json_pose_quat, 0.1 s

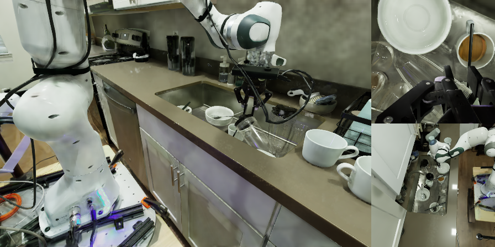R 550 -163 43, -8 -4 -100, -36 93 -1, 26. Camera -19 -494 348, 54 68 -50, 78 -63 -2
{"arm": {"position": [0.550, -0.163, 0.043], "rotation": [0.041, 0.182, -0.982, 0.012], "gripper": 0.026}}

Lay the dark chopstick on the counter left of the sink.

{"arm": {"position": [0.550, -0.101, 0.011], "rotation": [0.044, 0.219, -0.975, 0.009], "gripper": 0.023}}
